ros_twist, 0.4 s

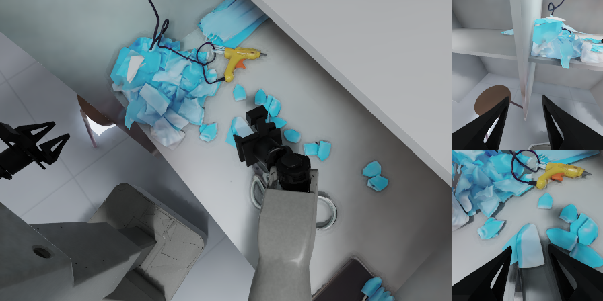R 533 -176 23, 32 68 -66, 87 -49 -9, 64. L 254 252 19, 94 -7 -33, -7 -100 0, 58. Base. Camera 326 -248 651, 21 14 -97, 56 -83 0

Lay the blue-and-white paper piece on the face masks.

right_twist: {linear: {x: 0.005, y: 0.002, z: -0.021}, angular: {x: -0.01, y: 0.01, z: -0.02}}
right_gripper: {position: 0.066}
left_twist: {linear: {x: 0.000, y: 0.000, z: 0.000}, angular: {x: 0.00, y: 0.00, z: 0.00}}
left_gripper: {position: 0.058}
cmd_vel: {linear: {x: 0.000, y: 0.000}, angular: {z: 0.000}}
